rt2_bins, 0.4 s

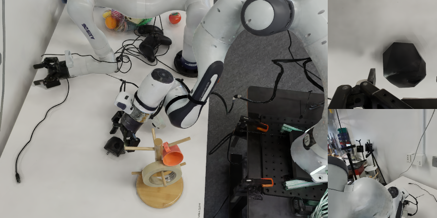R 674 8 45, 46 33 -82, -57 82 1, 87. Camera 441 471 1066, 7 -52 -85, -99 -13 0

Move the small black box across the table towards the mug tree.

0 121 123 147 128 128 128 0
